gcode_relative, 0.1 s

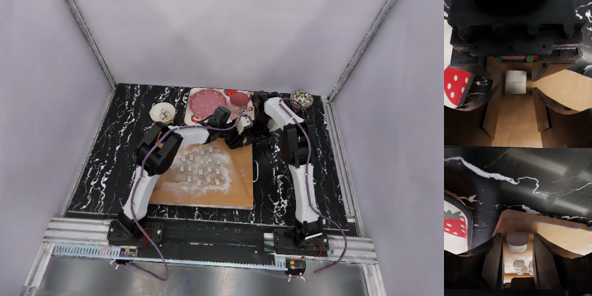R 423 -107 31, -7 13 -99, -94 -34 2, 44. L 412 -79 39, 26 -78 -57, -95 -33 1, 45. Camera -162 1 934, 51 0 -86, 4 -100 2

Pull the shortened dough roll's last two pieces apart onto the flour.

T1 G91 G1 X0.0 Y-0.6 Z-2.2 A0.1 B0.0 C0.3 S44.4
T2 G91 G1 X-0.4 Y-0.3 Z-0.2 A0.0 B0.0 C0.0 S45.1
